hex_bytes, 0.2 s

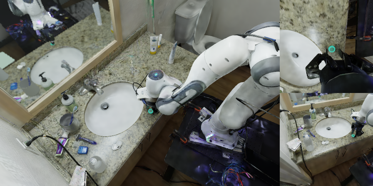R 72 949 475, -1 100 -1, 72 0 -69, 52. Camera 974, 0 85 53, 100 0 0

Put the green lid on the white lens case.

7FE7FB830800800800697
